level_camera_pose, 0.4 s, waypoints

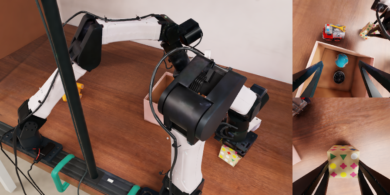R 268 667 516, 17 97 18, 72 0 -70, 55. L 164 587 714, 48 84 -25, -22 -16 -96, 85. Camera 717, 0 66 75, 100 0 0
R567667379517597518572500430055 L541647429548584475478484404085

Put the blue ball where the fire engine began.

R567661379517597517572500431084 L539651427544587476469490405085
